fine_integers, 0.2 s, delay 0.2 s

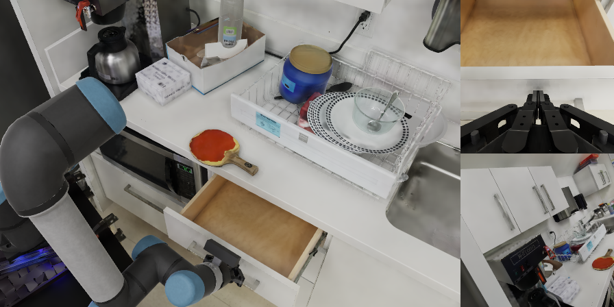R 397 -435 -64, 66 17 -73, 26 -97 1, 1. Camera 43 -837 1016, 43 50 -75, 76 -65 0
39656,-43462,-6391,-28202,-3754,-11061,114

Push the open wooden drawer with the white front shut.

47750,-41105,-7141,-27153,-3725,-12824,41
